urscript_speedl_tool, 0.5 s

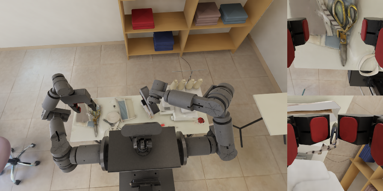R 0 1071 510, -9 89 44, -45 -43 78, 2. L -477 1129 455, 0 100 0, 100 0 6, 106. Camera 1280, -1 89 46, 100 2 0

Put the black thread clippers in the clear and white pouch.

speedl(in_tool([0.017, -0.027, 0.048, 0.00, 0.00, 0.00]), a=5) # right
rq_move(255) # right
speedl(in_tool([0.000, 0.000, 0.000, 0.00, 0.00, 0.00]), a=5) # left
rq_move(0) # left
